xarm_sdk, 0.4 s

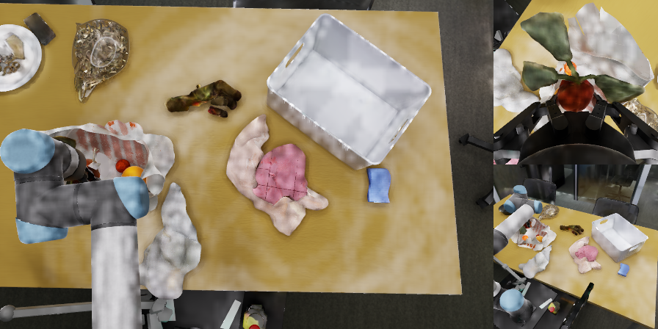R 486 314 196, 2 10 -99, 66 75 9, 65. Camera 420 -98 1050, 17 2 -99, 16 -99 1
arm.set_servo_cartesian([486.5, 314.5, 195.6, 175.0, -2.9, 139.0])
arm.set_gripper_position(647)

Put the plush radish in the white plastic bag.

arm.set_servo_cartesian([491.3, 313.2, 102.4, 175.2, -3.0, 138.8])
arm.set_gripper_position(248)
